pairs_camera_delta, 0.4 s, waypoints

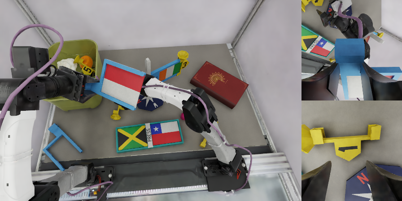R -130 9 852, -58 31 75, 13 -87 47, 70. L -194 -48 543, 27 -18 95, 28 -92 -26, 38. Camera 816, -1 -45 -89

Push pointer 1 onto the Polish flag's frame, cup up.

R: position x=-16 y=+8 z=+16 rotation rx=+0.5 ry=-0.1 rz=-0.3 grip=+1 | L: position x=+0 y=+0 z=-1 rotation rx=+0.3 ry=-0.3 rz=-0.8 grip=-38
